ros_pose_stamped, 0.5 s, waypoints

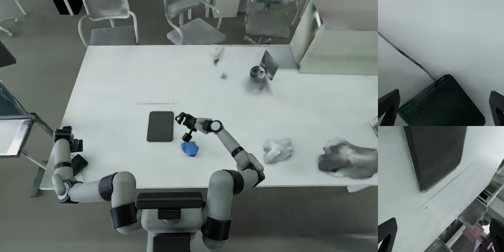R 545 -34 144, 50 62 -61, 0 70 71, 89. L 408 582 79, 21 13 -97, 19 -98 -9, 87. Camera -139 -42 1193, 53 -2 -85, -3 -100 1
right_pose: {position: {x: 0.5450, y: -0.0340, z: 0.1435}, orientation: {x: 0.099, y: 0.891, z: 0.373, w: 0.240}}
right_gripper: {position: 0.0894}
left_pose: {position: {x: 0.4081, y: 0.5820, z: 0.0793}, orientation: {x: -0.988, y: -0.087, z: -0.112, w: 0.055}}
left_gripper: {position: 0.0868}

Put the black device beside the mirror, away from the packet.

right_pose: {position: {x: 0.5450, y: -0.0339, z: 0.1435}, orientation: {x: 0.099, y: 0.891, z: 0.373, w: 0.240}}
right_gripper: {position: 0.0900}
left_pose: {position: {x: 0.3891, y: 0.5890, z: 0.0512}, orientation: {x: -0.973, y: -0.152, z: -0.170, w: 0.028}}
left_gripper: {position: 0.0884}
